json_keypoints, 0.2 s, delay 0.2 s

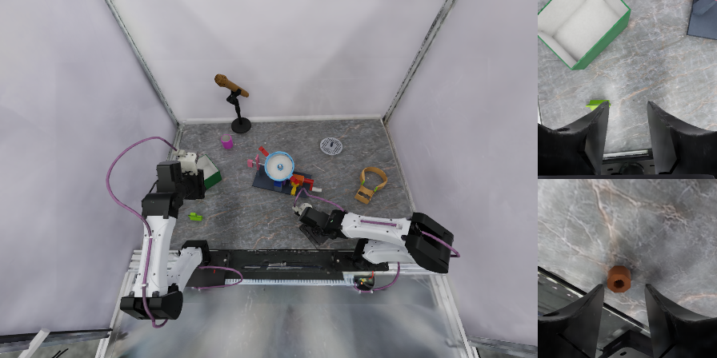R 95 -148 19, 25 18 -95, 66 -75 3, 45. L 216 296 236, 71 -6 -70, -9 -100 0, 39. Camera -173 0 971, 50 5 -87, 1 -100 -5
{"right": {"points": [65.3, -169.6, 133.8, 73.2, -124.0, 18.4, 116.3, -172.7, 20.5]}, "left": {"points": [130.3, 303.8, 320.2, 212.8, 266.5, 236.1, 218.4, 325.5, 236.4]}}

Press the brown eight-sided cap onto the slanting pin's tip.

{"right": {"points": [68.4, -164.9, 130.6, 78.3, -114.0, 17.5, 121.3, -163.3, 18.1]}, "left": {"points": [130.3, 303.7, 320.2, 212.8, 265.9, 236.1, 218.5, 325.9, 236.4]}}
